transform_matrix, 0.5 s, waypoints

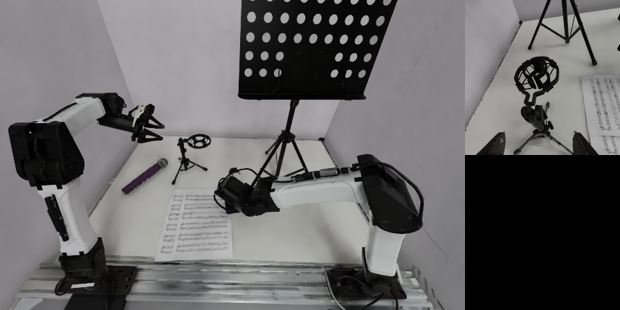R 242 -1 104, 65 21 -73, -27 96 3, 39. L 430 294 265, 22 -87 -45, -97 -13 -21, 61. Camera -169 14 676, 76 -1 -66, 1 -100 2
right matrix: -0.713 -0.273 0.646 0.242 -0.178 0.961 0.210 -0.001 -0.678 0.035 -0.734 0.104; gripper: 0.039
left matrix: -0.127 -0.968 0.217 0.430 -0.477 -0.132 -0.869 0.294 0.869 -0.214 -0.445 0.265; gripper: 0.061

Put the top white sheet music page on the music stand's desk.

right matrix: -0.783 -0.044 0.621 0.234 -0.042 0.999 0.017 -0.013 -0.621 -0.013 -0.784 0.069; gripper: 0.038
left matrix: 0.056 -0.991 0.118 0.443 -0.500 -0.130 -0.856 0.300 0.864 -0.011 -0.503 0.233; gripper: 0.062
